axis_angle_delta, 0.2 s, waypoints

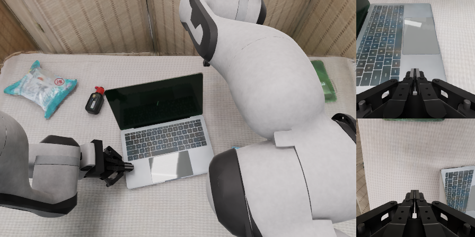R 674 -15 192, -8 20 -98, -97 -24 3, 1. L 334 198 44, 22 -67 -71, -95 -33 1, 1. Camera 144 -18 886, 41 9 -91, 15 -99 -3

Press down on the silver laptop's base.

right position: -1.0 2.4 0.1; rotation: -0.93 -0.38 0.01 4.7; gripper: 0.0
left position: -0.4 -0.5 -0.7; rotation: 0.00 -0.37 0.93 0.2; gripper: 0.0
